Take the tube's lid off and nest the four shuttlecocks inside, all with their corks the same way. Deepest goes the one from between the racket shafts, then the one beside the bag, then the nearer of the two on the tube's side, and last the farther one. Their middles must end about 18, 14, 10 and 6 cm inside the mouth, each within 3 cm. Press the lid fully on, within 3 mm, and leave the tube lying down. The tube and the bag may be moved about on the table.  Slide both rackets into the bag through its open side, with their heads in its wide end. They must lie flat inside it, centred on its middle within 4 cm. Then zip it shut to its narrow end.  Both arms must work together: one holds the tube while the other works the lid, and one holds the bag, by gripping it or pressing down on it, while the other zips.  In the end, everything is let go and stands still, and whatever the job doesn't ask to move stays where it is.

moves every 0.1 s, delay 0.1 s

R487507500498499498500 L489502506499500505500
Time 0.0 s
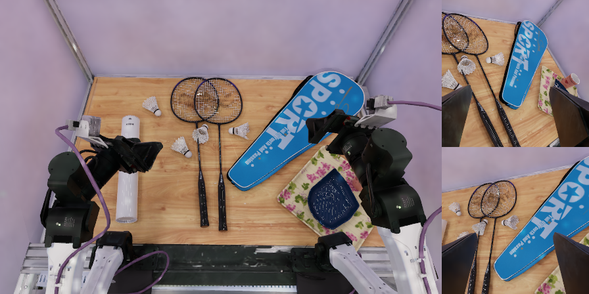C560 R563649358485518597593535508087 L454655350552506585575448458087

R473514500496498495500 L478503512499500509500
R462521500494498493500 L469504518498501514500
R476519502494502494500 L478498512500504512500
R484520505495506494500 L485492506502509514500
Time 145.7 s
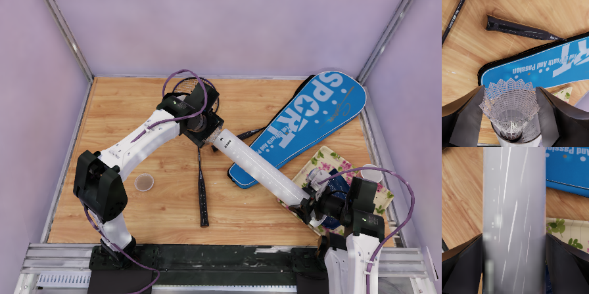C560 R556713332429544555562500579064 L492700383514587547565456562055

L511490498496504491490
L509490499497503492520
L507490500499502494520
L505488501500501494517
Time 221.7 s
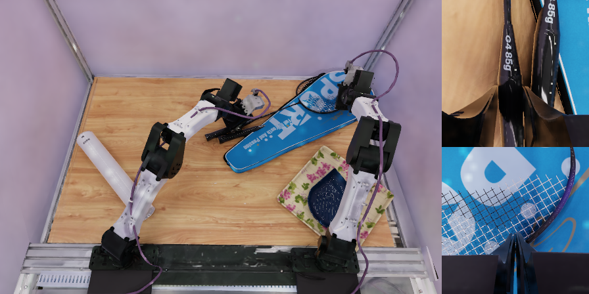C560 R617734440510568573599497489000 L519740418555579528537506407026

R487514490493498504500 L471497490499511506490
R487514490493498504500 L472498489498509506490
R487514490493498504500 L472498489497509506490
R487514490494498504500 L473498489497508506490
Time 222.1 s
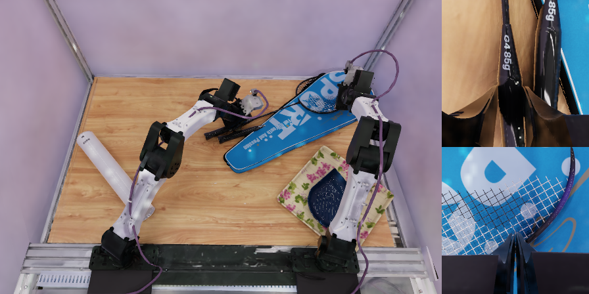C560 R617734439510568573599497489000 L518740418557578528535508407026

R487514490494498504500 L473498488497508506490
R487514491494498504500 L474499488496508507490
R488514491494498503500 L478501487496507507490
R489514491494499503500 L485504487495505506490
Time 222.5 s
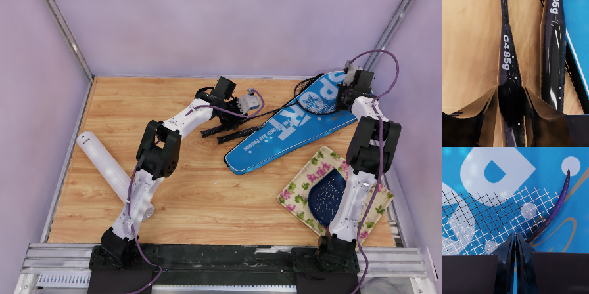C560 R617734439509568572599498490000 L514738419557578526529511405026

R489514492494499503500 L492505486495502504490
R489514492494499503500 L496505489494498503490
R489514492494499503500 L498505490495497502490
R489514492494499503500 L499505493495496502490
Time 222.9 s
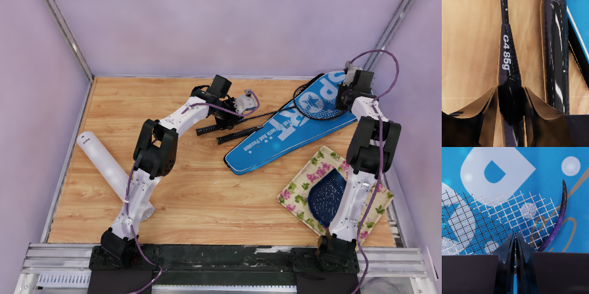C560 R617734439509568572599498490000 L511738418557579524525511404026

R489513492494499503500 L499505493495496502490
R489514492494499503500 L499504493496497502490
R489514492494499503500 L499504494496497502490
R489513492494499503500 L499504496497498502490
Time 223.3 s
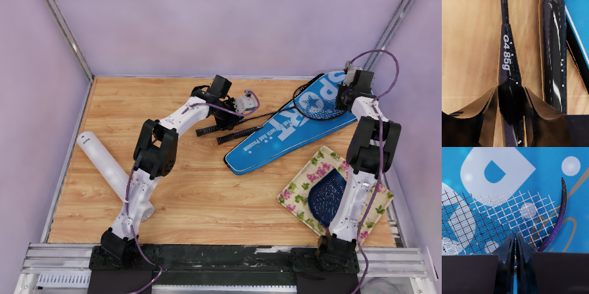C560 R617734439509568572599498490000 L511739417556580523526509404026

R489514492494499503500 L499503497498498502490
R489513492494499503500 L499502499
R489514492494499503500 L499503500
R489514492494499503500 L499502501
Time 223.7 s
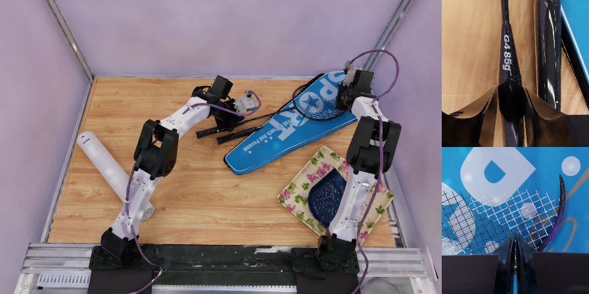C560 R617734439509568572599498490000 L511739416555581522528507404026

R489514492494499503500 L499502502
R489514492494499503500 L499502503
R489514492494499503500 L499502503
R489514492494499503500 L499502503
R489513492494499503500 L499502503
R489513492494499503500 L499502503
R489513492494499503500 L499506503501498499490
R489513492494499503500 L500509503502496497490
R489513492494499503500 L500509503502496498514
R490513492494499503500 L500507503502496498511
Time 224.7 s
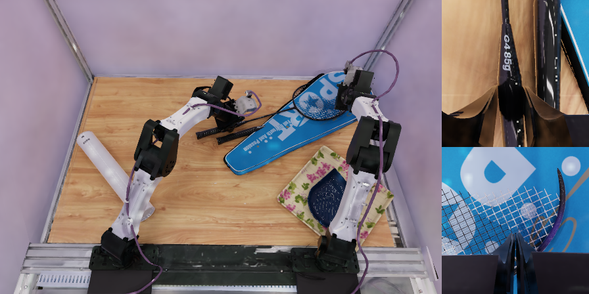C560 R617734439509569572599498490000 L511740415554581522528507404026

R489514492494499503500 L500500503501497498511
R490513492494499502500 L502497507503497497500
R489513492494499502500 L502497507504497497500
R490513492494499502500 L502496507504497497500
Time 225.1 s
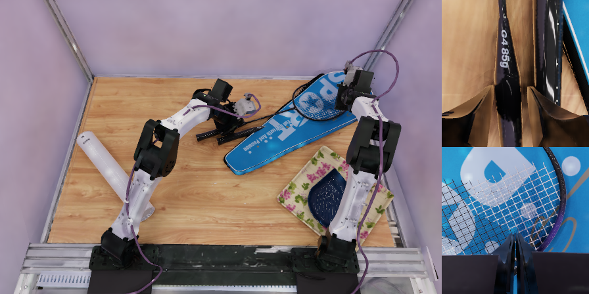C560 R617734439509569572599498490000 L510742414553582521529505405036

R490513492494499503500 L498496506504497493500
R489513492494499503500 L495496505505497488500
R489513492494499502500 L492495504505498484500
R489513492494499502500 L492495504504499481500
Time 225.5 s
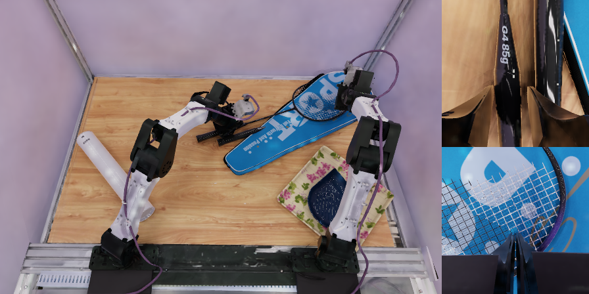C560 R617734439509569572599498490000 L509742412556579523532505405036

R490513492495499502500 L492495506504499480500
R490513492495499502500 L492495506505499480500
R489513492495499502500 L495495507505499485500
R490513492495499502500 L495495508505499487500
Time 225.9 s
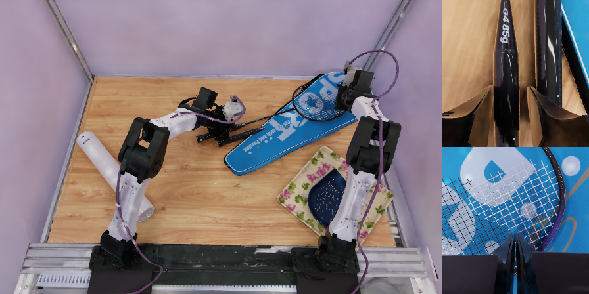C560 R617734439509569572599498490000 L506742411569568526535500406036

R490513492495499502500 L496495508505499487500
R490513492495499502500 L494494507505499487500
R490513492495499502500 L493498506504499488500
R490512492495499502500 L494500507503499490500
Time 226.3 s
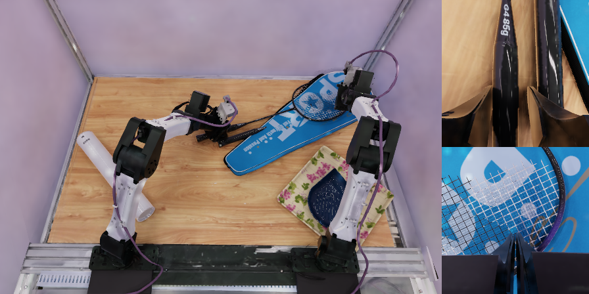C560 R617734439509569572599498490000 L505741410574561527535499406036

R490512492495499502500 L495501507503499493500
R490512492495499502500 L495501507502499496500
R490512492495499502500 L495502507502499497500
R490512492495499502500 L495502507502499498500
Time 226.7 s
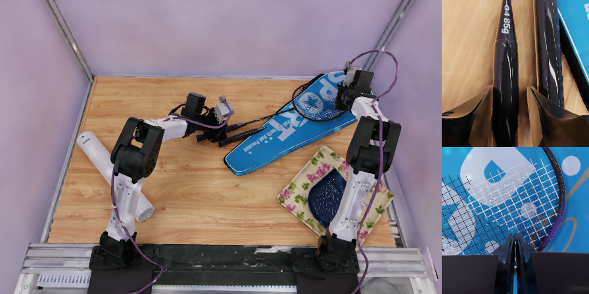C560 R617734439509569572599498490000 L505741410578557528535498406036

R490512492495499502500 L496502507
R490512492495499502500 L496502507
R490512492495499502500 L495502507
R490512492495499502500 L496502507
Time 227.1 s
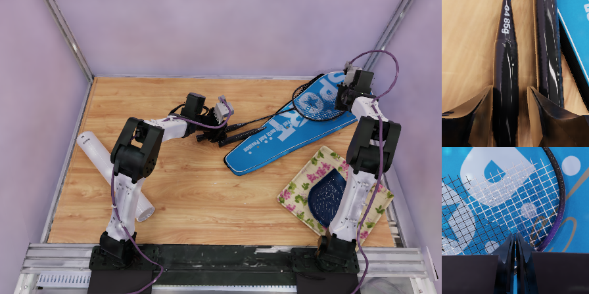C560 R617735439509569572599498490000 L505741410578556528535497406036

R490512492495499502500 L496502507
R490512492495499502500 L497502506
R490512492495499502500 L500502504
R490512492495499502500 L502502503
